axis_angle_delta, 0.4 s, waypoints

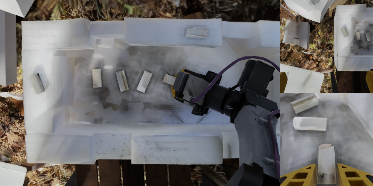R 382 -175 16, 28 78 -56, 94 -33 0, 20. L 275 201 389, 48 2 -88, 1 -100 -1, 93. Camera 442 -113 869, -10 3 -99, 0 -100 -3

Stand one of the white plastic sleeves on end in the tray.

right position: -0.2 -1.0 2.9; rotation: -0.93 0.29 0.23 16.7; gripper: 1.3
